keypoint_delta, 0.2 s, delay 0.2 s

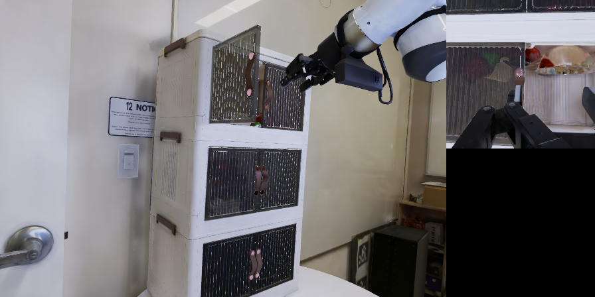R 174 -145 719, -46 43 77, -86 0 -52, 66. Camera 540, 0 3 100, 100 -5 0

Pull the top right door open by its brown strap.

R487506566497498502492498494
